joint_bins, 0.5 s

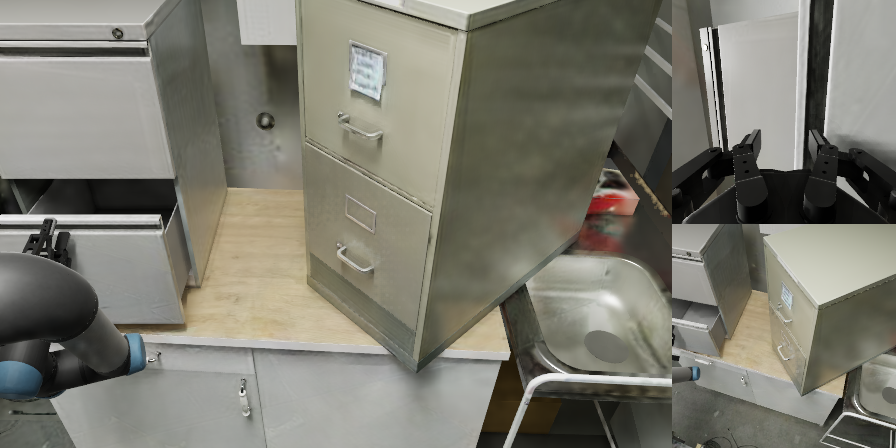R joints -160 -49 112 -268 -106 83, 568 278 342, 91 4 41, 41 2 -91, 49. Camera -208 -288 976, 79 3 -61, 4 -100 0

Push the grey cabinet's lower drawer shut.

128 128 129 127 128 128 149
